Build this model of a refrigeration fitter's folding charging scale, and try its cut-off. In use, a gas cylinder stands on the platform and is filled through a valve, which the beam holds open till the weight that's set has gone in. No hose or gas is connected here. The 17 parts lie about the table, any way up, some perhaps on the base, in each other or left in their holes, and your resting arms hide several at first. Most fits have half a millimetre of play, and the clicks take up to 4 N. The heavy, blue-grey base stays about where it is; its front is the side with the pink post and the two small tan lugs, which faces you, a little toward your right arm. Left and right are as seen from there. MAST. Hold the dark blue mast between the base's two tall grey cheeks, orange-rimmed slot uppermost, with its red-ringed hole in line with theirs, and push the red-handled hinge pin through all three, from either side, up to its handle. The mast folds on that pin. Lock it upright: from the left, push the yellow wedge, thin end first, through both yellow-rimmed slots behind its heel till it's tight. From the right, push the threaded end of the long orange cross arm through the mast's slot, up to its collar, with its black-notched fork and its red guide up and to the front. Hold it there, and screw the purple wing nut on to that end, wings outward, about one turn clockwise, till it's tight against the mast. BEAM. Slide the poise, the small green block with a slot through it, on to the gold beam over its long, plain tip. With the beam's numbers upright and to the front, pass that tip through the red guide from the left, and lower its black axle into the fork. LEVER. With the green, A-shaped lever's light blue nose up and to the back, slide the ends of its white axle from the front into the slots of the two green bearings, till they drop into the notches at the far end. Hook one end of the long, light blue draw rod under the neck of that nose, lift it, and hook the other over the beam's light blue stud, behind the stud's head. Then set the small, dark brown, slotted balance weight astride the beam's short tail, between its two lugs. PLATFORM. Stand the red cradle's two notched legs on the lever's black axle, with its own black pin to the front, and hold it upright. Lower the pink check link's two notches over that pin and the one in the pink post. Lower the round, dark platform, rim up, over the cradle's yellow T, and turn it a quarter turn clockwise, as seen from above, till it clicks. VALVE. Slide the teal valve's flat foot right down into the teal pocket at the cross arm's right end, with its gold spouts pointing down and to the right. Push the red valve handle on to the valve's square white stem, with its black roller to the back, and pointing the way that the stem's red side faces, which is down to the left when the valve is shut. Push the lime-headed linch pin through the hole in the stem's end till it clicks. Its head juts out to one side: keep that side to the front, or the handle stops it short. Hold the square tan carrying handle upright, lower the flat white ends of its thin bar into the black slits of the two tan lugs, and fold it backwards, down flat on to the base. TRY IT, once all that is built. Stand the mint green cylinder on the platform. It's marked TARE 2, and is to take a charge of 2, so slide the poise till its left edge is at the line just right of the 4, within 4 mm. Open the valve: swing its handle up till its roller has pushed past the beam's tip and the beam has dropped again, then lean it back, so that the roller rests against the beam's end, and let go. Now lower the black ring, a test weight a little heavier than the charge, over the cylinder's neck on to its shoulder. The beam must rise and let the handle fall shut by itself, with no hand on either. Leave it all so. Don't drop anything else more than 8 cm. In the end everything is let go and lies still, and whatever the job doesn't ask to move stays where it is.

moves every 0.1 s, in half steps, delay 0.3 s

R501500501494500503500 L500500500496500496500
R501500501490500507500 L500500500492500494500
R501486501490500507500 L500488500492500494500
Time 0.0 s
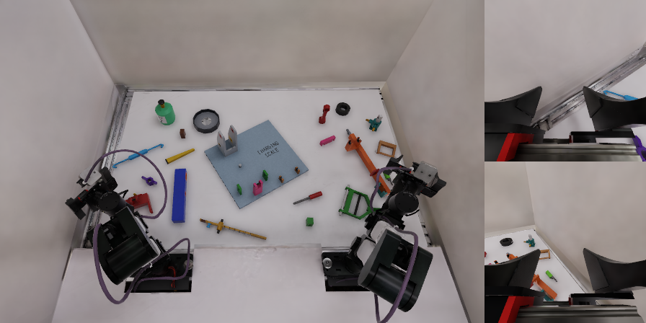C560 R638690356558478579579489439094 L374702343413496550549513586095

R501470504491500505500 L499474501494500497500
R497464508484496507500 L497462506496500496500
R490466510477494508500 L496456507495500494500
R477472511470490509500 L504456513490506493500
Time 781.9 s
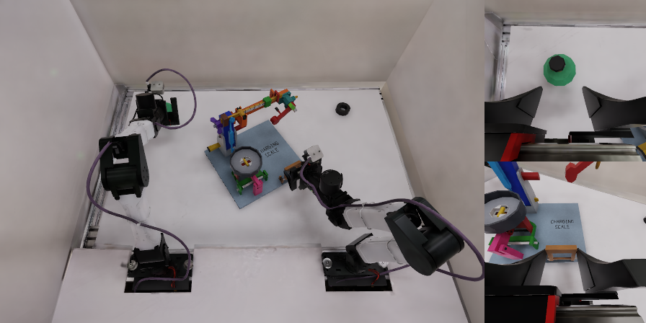C560 R546716368451523584587500550064 L425720429497558582600499504092

R493480501508496506490
R493480501507498504490
R493480501507498504490
R494480503507498504490
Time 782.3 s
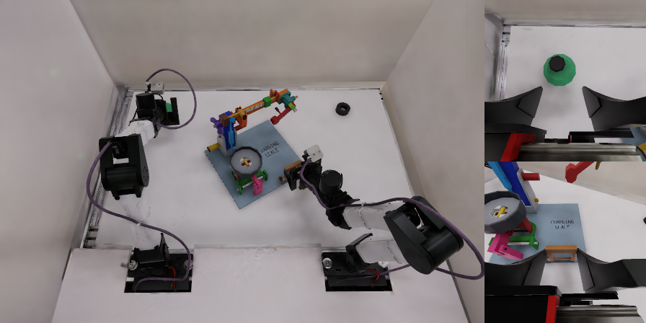C560 R546716368451523584587500550064 L425720429497558582600499504092

R494482503507498504490
R497484503506500503490
R499490501
R501496501
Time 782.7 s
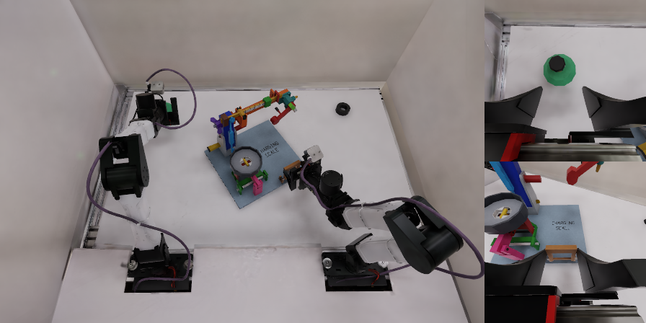C560 R545714368450520584586500551064 L425720429497558582600499504092

R501496501
R501496501
hold
hold
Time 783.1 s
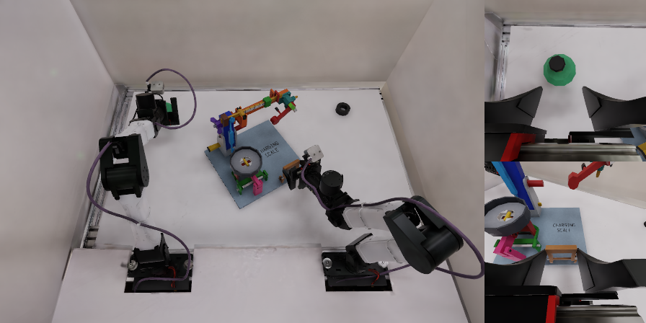C560 R545714369449519584586500552064 L425720429497558582600499504092

hold
hold
hold
hold
R500502503
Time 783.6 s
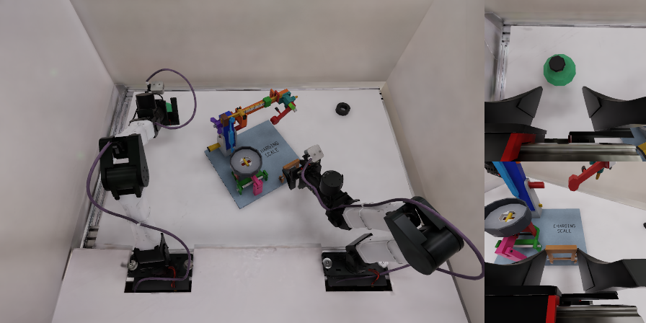C560 R544713369449518584586500552064 L425720429497558582600499504092

hold
R500502503500498500490
hold
hold
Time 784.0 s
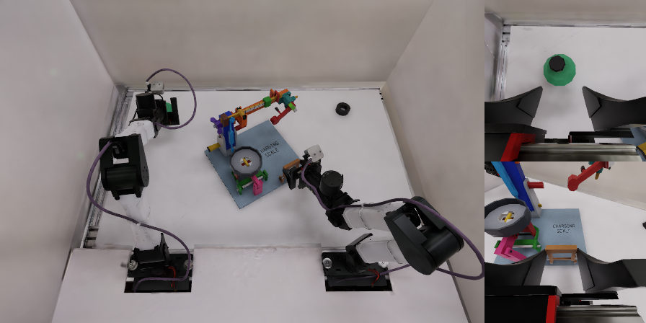C560 R545713369450518584586500551064 L425720429497558582600499504092

R500502503501500501490
hold
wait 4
R500504500501500501490
R501504499
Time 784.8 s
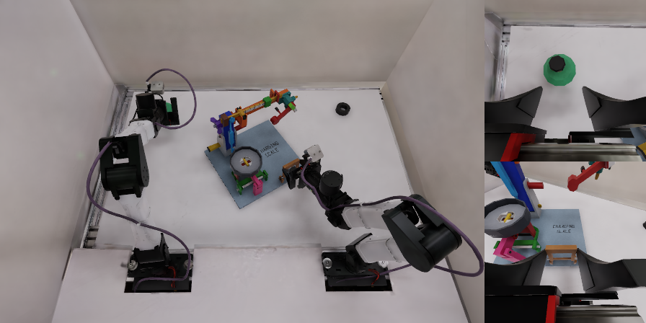C560 R544713369450518585586500551064 L425720429497558582600499504092

R501506499
R501504499
hold
hold
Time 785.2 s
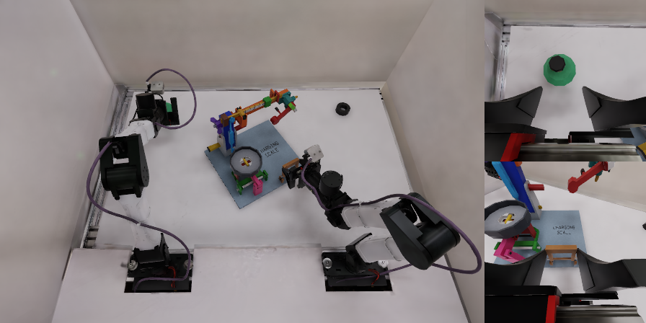C560 R544713369449517585586500551064 L425720429497558582600499504092

hold
R501504499500500500490
hold
R500502500
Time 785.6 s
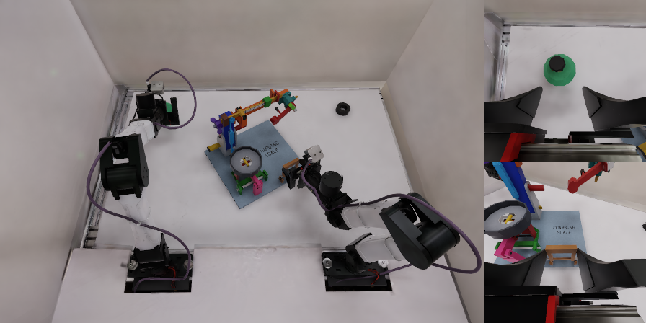C560 R544713369449516585586500551064 L425720429497558582600499504092

hold
hold
R500498503503500500490
hold
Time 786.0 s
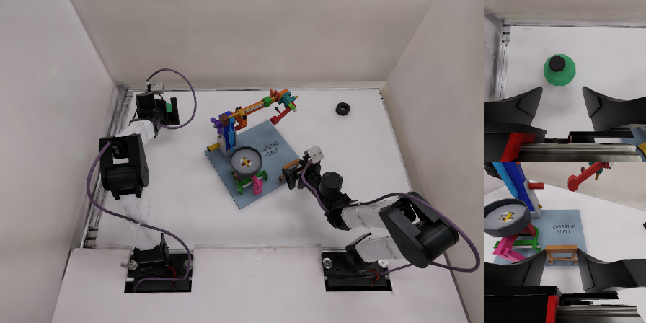C560 R544714369449516585586500551064 L425720429497558582600499504092

hold
hold
hold
hold
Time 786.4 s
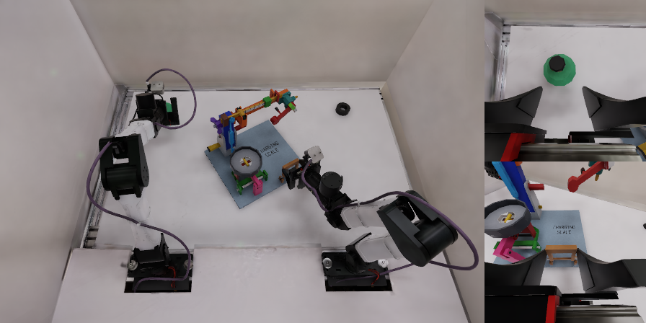C560 R544714369449516585586500551064 L425720429497558582600499504092

R501502501503500500490
hold
hold
hold
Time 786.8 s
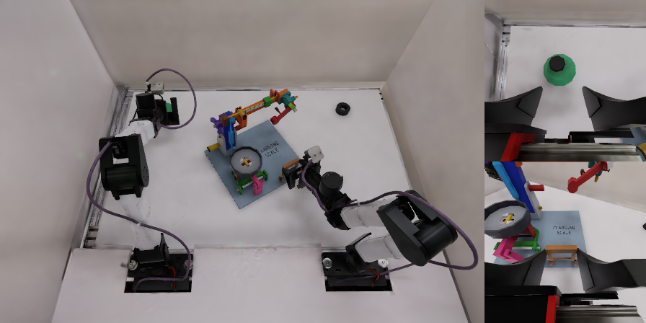C560 R544713369449515585586500551064 L425720429497558582600499504092

hold
hold
hold
R500502500
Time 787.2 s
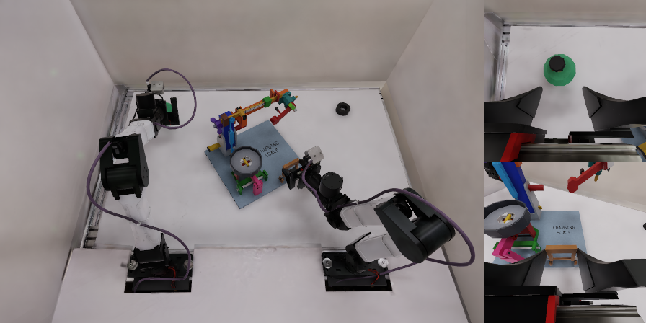C560 R544714369449514585586500551064 L425720429497558582600499504092

hold
R500506500
R500506500
R500508500
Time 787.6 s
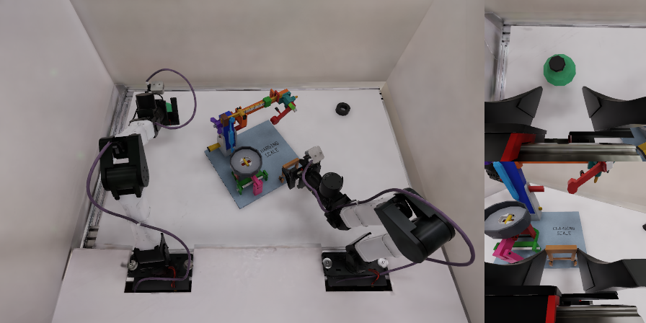C560 R544713370449513585586500551064 L425720429497558582600499504092

R500506500
R500506500
R500504500
hold
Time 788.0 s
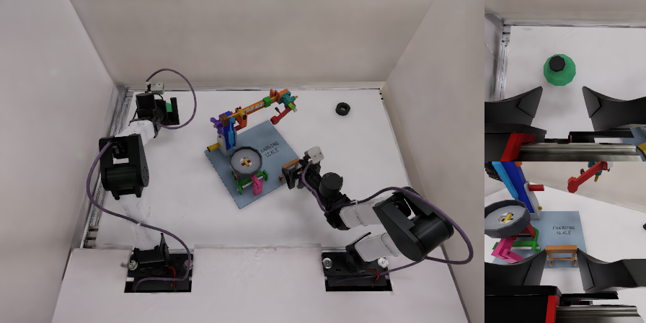C560 R544714370449514585586500551064 L425720429497558582600499504092

hold
hold
hold
hold
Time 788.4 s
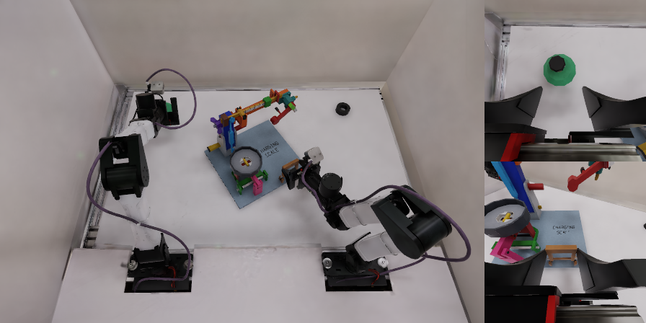C560 R544714370449514585586500551064 L425720429497558582600499504092

R501502501
hold
hold
hold
R500502500
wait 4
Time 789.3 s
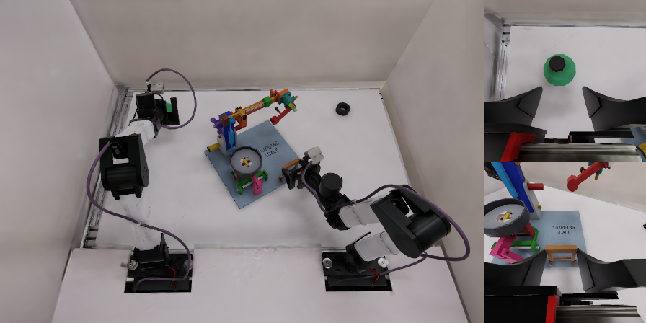C560 R544715370449514585586500551064 L425720429497558582600499504092

hold
R501502499
R501504499
R501504499
R500504500
hold
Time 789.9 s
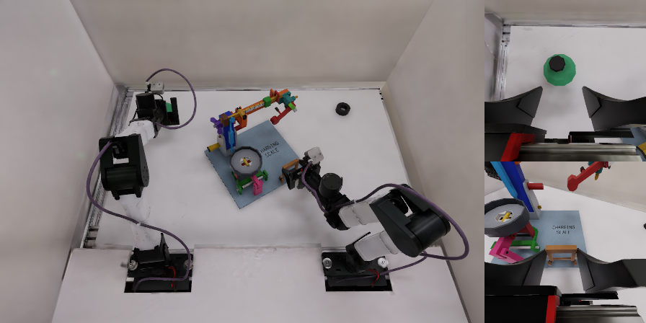C560 R544715370449514585586500551064 L425720429497558582600499504092

R499502501
hold
R500502500
R500502500
